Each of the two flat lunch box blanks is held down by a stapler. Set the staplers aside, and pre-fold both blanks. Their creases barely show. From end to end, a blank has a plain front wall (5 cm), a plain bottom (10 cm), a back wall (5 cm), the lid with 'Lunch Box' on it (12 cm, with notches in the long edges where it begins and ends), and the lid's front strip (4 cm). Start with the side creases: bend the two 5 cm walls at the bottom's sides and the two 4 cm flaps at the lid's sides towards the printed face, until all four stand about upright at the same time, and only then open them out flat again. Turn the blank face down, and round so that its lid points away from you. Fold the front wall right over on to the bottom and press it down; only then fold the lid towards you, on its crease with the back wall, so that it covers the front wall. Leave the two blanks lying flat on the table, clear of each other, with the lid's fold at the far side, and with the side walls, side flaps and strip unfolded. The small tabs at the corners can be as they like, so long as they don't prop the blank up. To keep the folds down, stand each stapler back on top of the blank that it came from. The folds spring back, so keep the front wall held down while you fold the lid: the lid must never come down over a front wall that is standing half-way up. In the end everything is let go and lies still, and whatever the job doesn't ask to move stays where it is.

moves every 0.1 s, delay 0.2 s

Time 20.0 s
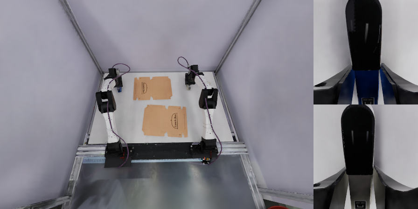C561 R575736439496582557600502504037 L410736433492581559599500513037

R504499508505500498490 L502500501501500500490
R504499509504500498490
R504499509504500498490
R503499509504500498490
R503499509504500498490
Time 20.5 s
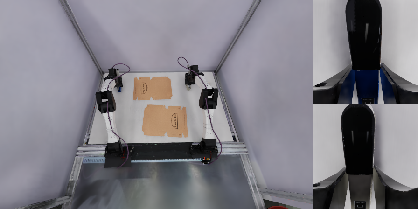C561 R575736439496582557600502504037 L410736433492580559599500513037

R503499508504500498490
R503499509504500498490
R503499509504500498490
R503499509504500498490
R503499509504500498528 L502500501500500500529
R503499509504500498528 L502500501500500500529
R503499509504500498526 L502500501500500500527
R504499508504500497500 L502500501
R504499507503500497500 L502500501
R504499507503500497500 L502500501
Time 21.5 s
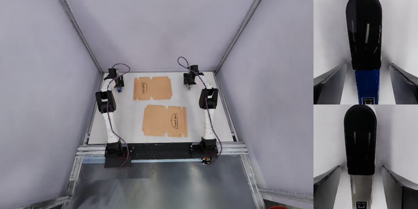C561 R574735439495582558600502505063 L410736433492580559599500513064

R504499505503501498500 L502500501
R502483500502501499506 L501484498500500499505
R501467495501501499506 L501468495500500499505
R499452489500500500509 L501453493500500499510
R500437485500500500506 L502438493502500500507
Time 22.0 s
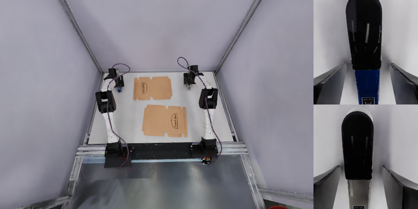C561 R575736441497580560600500505067 L410736432492581558599500513067

R500422483501501500509 L501423496505500500510
R500422490504501500506 L500427502508500501506
R500424499509501501500 L499433506510500501500
R499418500510501501500 L500429505510500501500
R499428500509501501493 L500439504509500501496
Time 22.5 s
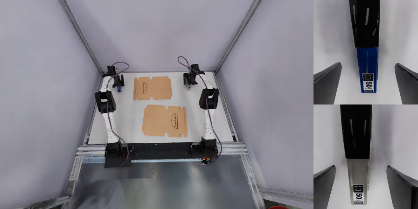C561 R576731435498585553600499505079 L411729428493585552599500513080

R495437490507500501493 L510444495511505502500
R492445481505499501495 L520454484513510504500
R488451471503498501500 L529460475514514505500
R487453478504498501500 L525453492518512505500
R484457478504497501493 L528450503523514506495
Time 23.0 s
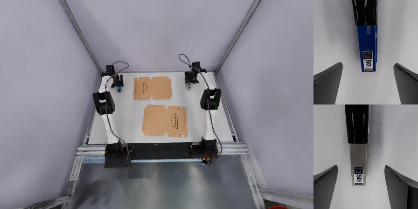C561 R576725431498586552600499505072 L412725419494587548600501510077

R484460477504497501493 L529454503523515506495
R484464471502497500494 L531463490520516506500
R486461480505498500500 L526461497519513505500
R485459482506498501492 L527459499521514505495
R485461480505498501493 L527459498521514505495
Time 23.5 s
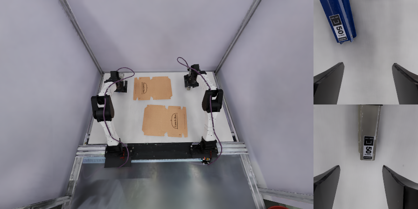C561 R573725420498589545600499508066 L423723408499584554600506493072

R485463475504497501495 L531464488520516505500
R487462482505498501500 L527463495518513504500
R486463481505498501492 L528462497519514504495
R486465479504498501492 L529464496520514504495
R486469472502498501494 L533469486519516504500
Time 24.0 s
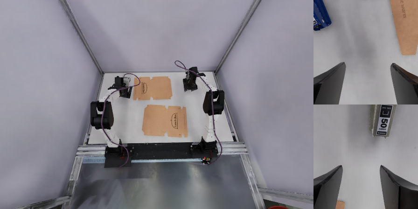C561 R569724411497591540599498512057 L433721398504580559597512477067

R487468479503498501500 L528468492517513503500
R486468478503498501493 L528465495518513503495
R487469476502499501493 L528466495519513503495
R486472469501499501495 L533472485518515504500
R487471475 L528471490516512503500
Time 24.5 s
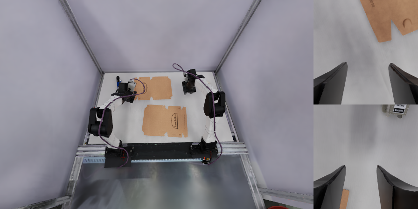C561 R566724402497593536599497516046 L443720389511576564591518463060

R487472474501499501492 L527469493517512503495
R488473473501499501492 L526470492518511503495
R487475468500499501495 L530474484517513504500
R489475472 L526474489516511503500
R488475473500500501493 L525472491517511502495
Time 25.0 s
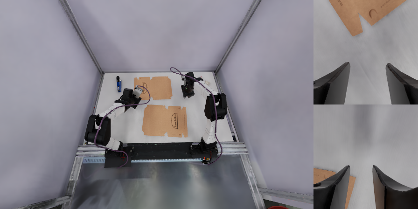C561 R563725393497595532598497519036 L452720380518574565583524450054

R487476472500500501493 L525473490517511502495
R487478466498499501494 L529477482516513503500
R485479460497498501492 L533476478517515503495
R486479460497499501492 L531476478517515503500
R486479462498499501495 L528477478517514503500
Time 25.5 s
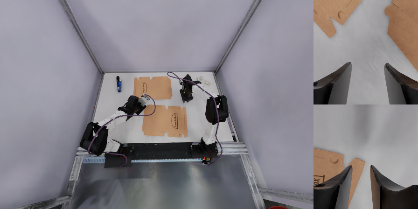C561 R559725383497597526598497522029 L463720368526571565570532437049

R486481461497499501492 L526477477516514502495
R486482461497499501493 L525479476516514502500
R487483461497500501494 L523480475516513502500
R487483461497500501493 L522481473515513501495
R488483461497500501494 L521482471515513501495
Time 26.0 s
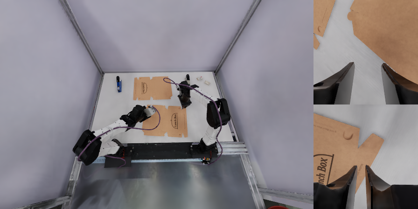C561 R554726368498598517596498527015 L475720352538568563549544424041

R488483462496500501500 L519483471514513501500
R488485462496499501493 L516485469513513501495
R488487463495499501493 L514488467512513502495
R489488464495500501500 L511490468511512503500
R491493472497501502500 L510491466511512503495
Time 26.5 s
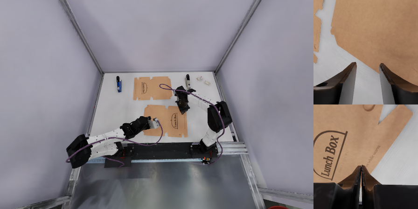C561 R550727355499599510595498531001 L483720336548564560527554420033

R493498479499502503500 L510492466511512503495
R494501485501502503500 L509493468510511503500
R492504493503502504500 L509494468510511503495
R490506499504502505500 L508494470510510502500
R490506503504502505500 L507495473509509501500
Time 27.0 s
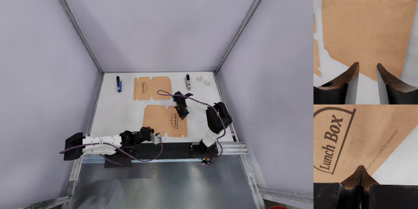C561 R550732345503600503595496532000 L488721319557563552503562422026

R491504503504502505500 L504502484506503499500
R491502503503501505500 L502506495504498496500
R492500502502501504500 L502509500503495495500
R492497502502501504500 L506503501502495493500
R492498501502501504500 L511496501501496490500
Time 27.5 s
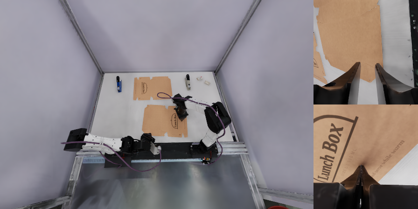C561 R549737345501600506595497532000 L489724309559565549486567427023

R492499502502501504500 L513493502501496488500
R492500501502501504500 L512494502501496487500
R492501501502501504500 L511495502501496488500
R492502501502501504500 L511495502501496489500
R492503502502501504500 L512494502501496489500
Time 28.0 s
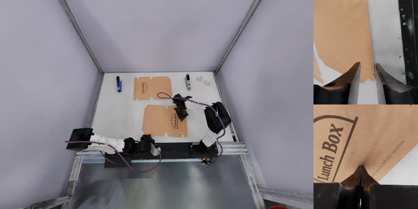C561 R549737345501600506595497532000 L488730309557566549485567428023

R492504501502501504500 L513493502501496489500
R492504501502501504500 L512490502501497489500
R492504501502501504500 L511488502501497489500
R492504501502501504500 L511486502501497489500
R492504501502501504500 L511486502501497489500
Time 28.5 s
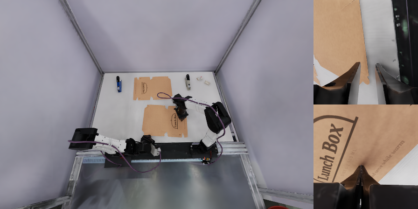C561 R549737345501600506595497532000 L488733309556566550485568428023

R492504501502501504500 L511486502501497490500
R492504502502501504500 L510486502501497490500
R492503501502501504500 L509487502500497491500
R492504501502501504500 L507490501500498493500
R492504501502501504500 L504494501500499496500
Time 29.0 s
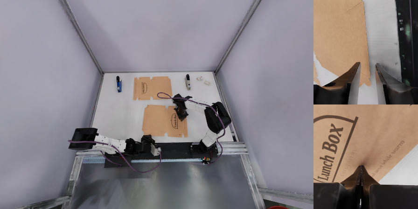C561 R549737345501600506595497532000 L489732309559563551489569428023

R492504501501501504500 L502498500
R492504501502501504500
R492504501502501504500
R492504501502501504500
R492504501501501504500 L500506499
